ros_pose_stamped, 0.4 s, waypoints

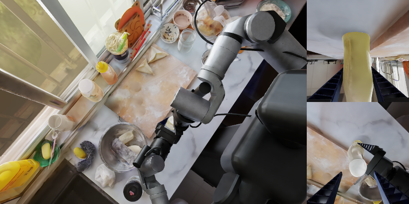R 273 88 222, 0 0 -100, -58 81 0, 76. L 272 81 76, 8 -80 -59, 99 11 -1, 61. Camera 296 225 1039, 12 -17 -98, -81 -58 0
right_pose: {position: {x: 0.2727, y: 0.0881, z: 0.2215}, orientation: {x: 0.305, y: -0.952, z: -0.003, w: 0.000}}
right_gripper: {position: 0.0756}
left_pose: {position: {x: 0.2720, y: 0.0808, z: 0.0761}, orientation: {x: 0.595, y: 0.664, z: -0.305, w: 0.336}}
left_gripper: {position: 0.0614}

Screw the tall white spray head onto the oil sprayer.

right_pose: {position: {x: 0.2724, y: 0.0879, z: 0.1935}, orientation: {x: 0.259, y: -0.966, z: -0.001, w: 0.001}}
right_gripper: {position: 0.0707}
left_pose: {position: {x: 0.2718, y: 0.0807, z: 0.0762}, orientation: {x: 0.595, y: 0.664, z: -0.305, w: 0.336}}
left_gripper: {position: 0.0206}
